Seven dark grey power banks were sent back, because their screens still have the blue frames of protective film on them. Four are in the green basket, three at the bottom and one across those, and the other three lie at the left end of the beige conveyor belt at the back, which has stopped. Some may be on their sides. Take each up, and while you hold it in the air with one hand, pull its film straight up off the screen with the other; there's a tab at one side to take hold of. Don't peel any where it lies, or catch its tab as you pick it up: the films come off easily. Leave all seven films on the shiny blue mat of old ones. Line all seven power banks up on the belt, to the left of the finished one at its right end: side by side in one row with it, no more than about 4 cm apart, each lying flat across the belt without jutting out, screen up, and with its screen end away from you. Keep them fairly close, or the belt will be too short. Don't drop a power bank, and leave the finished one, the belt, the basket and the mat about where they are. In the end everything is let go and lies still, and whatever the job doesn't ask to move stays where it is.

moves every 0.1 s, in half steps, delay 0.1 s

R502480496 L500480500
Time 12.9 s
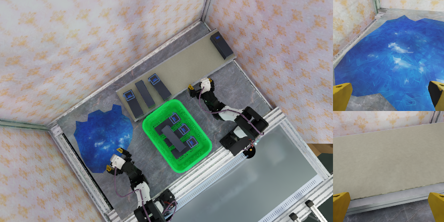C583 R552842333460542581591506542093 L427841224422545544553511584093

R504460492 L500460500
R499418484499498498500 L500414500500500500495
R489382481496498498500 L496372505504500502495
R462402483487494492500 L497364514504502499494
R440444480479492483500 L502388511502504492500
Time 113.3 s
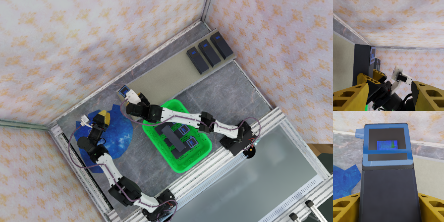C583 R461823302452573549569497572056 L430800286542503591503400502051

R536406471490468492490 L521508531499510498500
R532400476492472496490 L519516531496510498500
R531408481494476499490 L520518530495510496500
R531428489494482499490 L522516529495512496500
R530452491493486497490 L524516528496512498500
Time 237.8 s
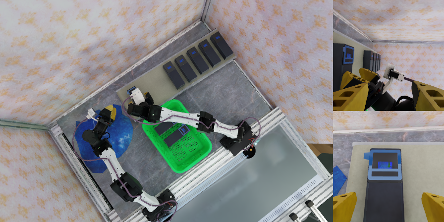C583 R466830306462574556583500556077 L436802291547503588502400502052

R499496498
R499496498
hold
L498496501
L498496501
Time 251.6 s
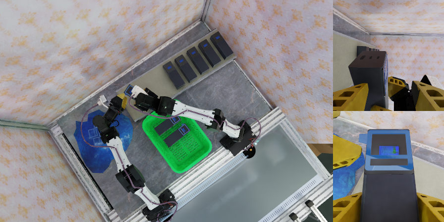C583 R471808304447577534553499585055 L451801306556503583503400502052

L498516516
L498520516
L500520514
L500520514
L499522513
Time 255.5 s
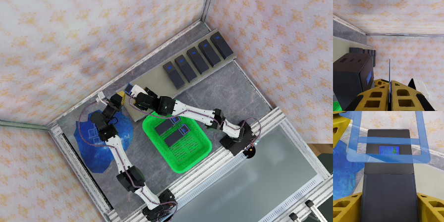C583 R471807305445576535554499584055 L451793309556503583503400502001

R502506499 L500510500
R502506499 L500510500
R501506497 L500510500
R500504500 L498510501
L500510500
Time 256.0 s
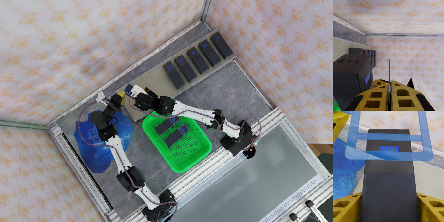C583 R471808304446576535553499585055 L451793309556503583503400502001

L500508500
L500508500
hold
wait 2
R506502505500504500490 L485502486
R512504511500506500490 L470502470
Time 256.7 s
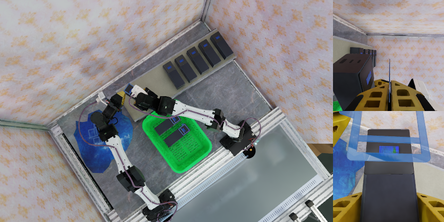C583 R471808304446577535553499585055 L451794309556504583503400502001

R520508518502508499490 L455500451
R525502526502512503490 L436492435
R526482535503516508490 L430488429504498502500
R530458545506520515490 L439496425499494503500
R534436550509522520490 L454506425496490505500
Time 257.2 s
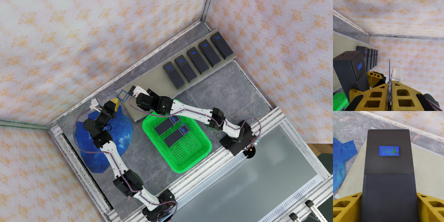C583 R475819305454582533555497583055 L441795299554505584501400505001

R536428550510524522490 L461514425493488507500
R533416541512520521490 L473512446493492504500
R538414545513522523490 L471526447486486505500
R545418552513526523490 L473546443481480503500
R545422549513526520490 L476554444477476501500
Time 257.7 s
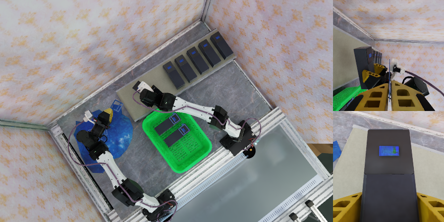C583 R480822312457582537562497578055 L435796286547510588504400509001

R552430559512528518490 L467556440476470504500
R557436566514530517490 L460556438475466505500
R553438556513528515490 L463554445477468506500
R555440557513530515490 L461556442475468505500
R554442558514530517490 L461558439473466506500
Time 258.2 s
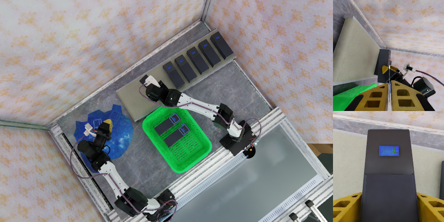C583 R488823320461581543571497570055 L431805274532523592504403523001

R548440550514526517490 L465556444475470505500
R546454546515526514490 L464556440475466505500
R541468547515524514490 L461560435473466506500
R534470540515522514490 L465556441476468504500
R526480531515516514490 L461558439476468504500
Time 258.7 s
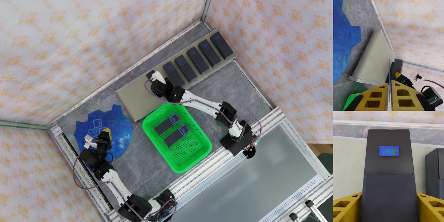C583 R495827326465581548578497562055 L427814262514537592502407537001

R519486524515514514490 L461564439475468505500
R511484519515512514490 L461568439475468505500
R507478517515510514490 L459576443478472503500
R503472519516510516490 L459582450481476503500
R500474522516510516490 L458584456485478506500
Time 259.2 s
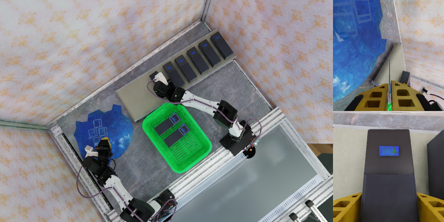C583 R498836327466581548580497560055 L422826251498550587496413550001

R502470521515510514490 L463564470490484507500
R503474519514510510490 L463562481493488507500
R505478518513510508490 L463562491496492505500
R507482517512510507490 L467572494497494502500
R507484517512510507490 L471576493496494501500
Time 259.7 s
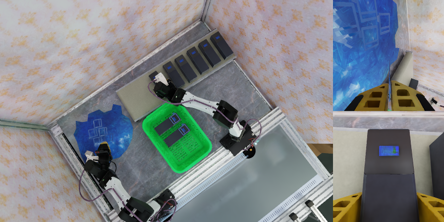C583 R498838327464579550580499560055 L419834246491553584495415553001

R508486516511510505490 L476568492496494501500
R508486516511510505490 L477556494
R510486515509510503490 L478544496
R510488515509510503490 L478546496
R510490515509510503490 L481550496
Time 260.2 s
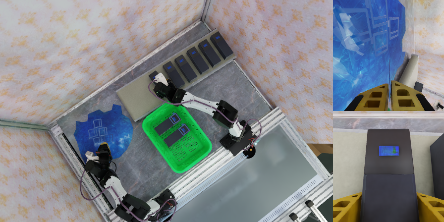C583 R497838327463578551580499560055 L417840245490554584496416553001

R510490515509510503490 L481554494495496496500
R510492515509510503490 L483556492495496496500
R510492515509508503490 L484552494495496496500
R510492515508508502490 L487546495
R512492514508508502490 L487542495
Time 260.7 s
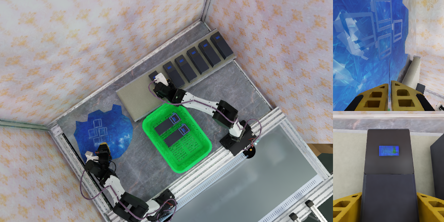C583 R497838328462577551580500560055 L416843245489554584496416554001

R512492514508508502490 L488540493
R512492514508508502490 L488540493
R512492514508508502490 L489540495497496495500
R512492514508508502490 L489540495497496495500
R512490514508508502490 L491534494497496495500
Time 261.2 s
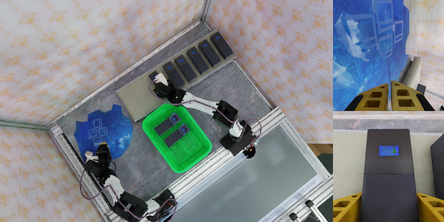C583 R497838328462577551580500560055 L415844245489554583495416554001

R512492514507508500490 L495520496
R512492514507508500490 L496504498
R512490514507508500490
R512492514507508500490
R512492514506508501490
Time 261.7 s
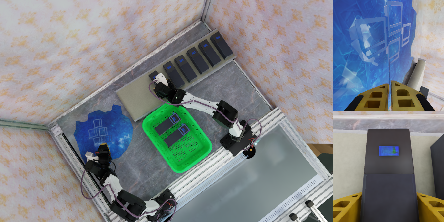C583 R497838328462577552580500559055 L415848244489555583494416555001

R512490514506508501490
R511490512504508499490
R510490510504508499490
R508490509504506499490
R505490504
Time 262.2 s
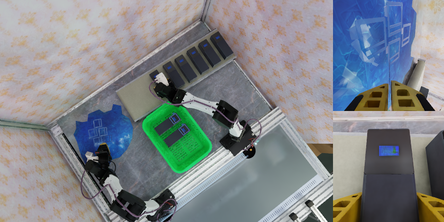C583 R498838329464575555582498557055 L415848244489555583494416555001

R499492498
R497492495
R496492493
R496492493
R497500495
R497508495
R498508497498498501514 L500500500500502500518
R496506498499498503509 L500500500500502500518
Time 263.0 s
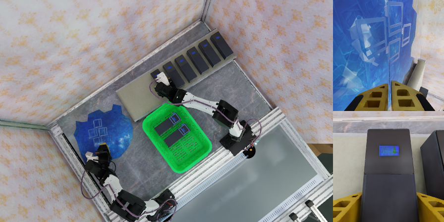C583 R499839330465575556583497556055 L415848244489555583493416555003

R496506498499498503508 L501500502500502500513
R512552482488494486500
R526626468474492465500
R535672462467490452500
R538678460465490449500
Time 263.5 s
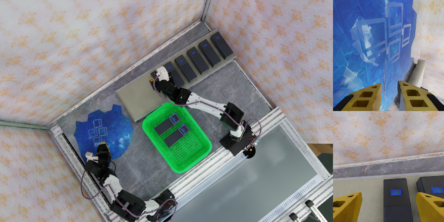C583 R493817335451555567584509554064 L414848244488555583493416555018

R539674461466492450500
R540658463470494453500
R541604467476496461500 L504486488
R537542473483498471500 L505470472
R539470476488500479500 L507430461502508506500
